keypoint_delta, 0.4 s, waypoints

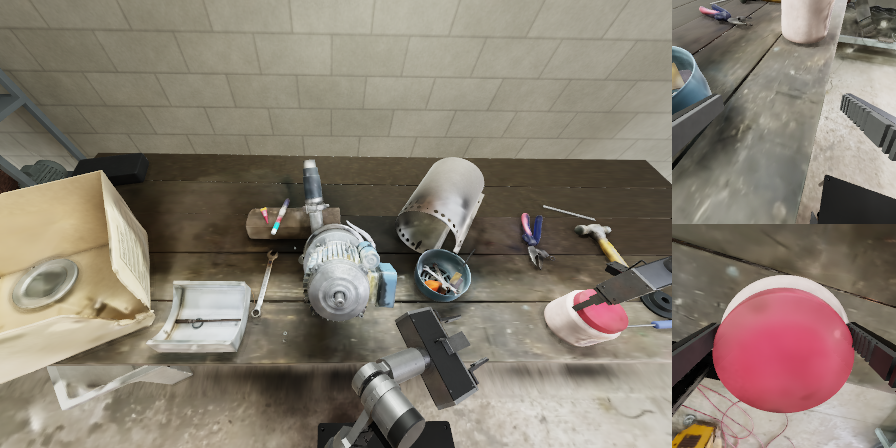R 618 584 208, -1 100 0, 96 1 28, 91. L 309 611 132, 82 49 30, 34 0 -94, 88. Camera 701, 2 81 59, 100 -2 0

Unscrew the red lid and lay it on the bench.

R501500500529501515471500488 L501498501496504502501502495
